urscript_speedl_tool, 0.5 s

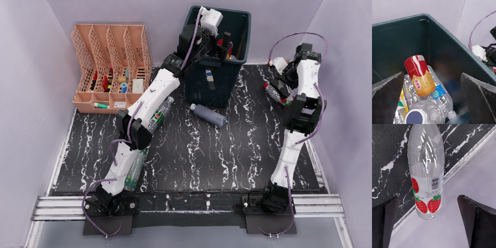R 477 843 690, -4 95 32, 68 -21 71, 88. L 124 567 704, 64 3 77, 77 -3 -64, 88. Camera 947, 0 86 51, 100 0 0

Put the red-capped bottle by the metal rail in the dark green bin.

speedl(in_tool([-0.001, 0.000, 0.000, 0.00, 0.00, 0.00]), a=5) # right
rq_move(0) # right
speedl(in_tool([0.002, 0.001, 0.001, 0.00, 0.00, 0.00]), a=5) # left
rq_move(1) # left
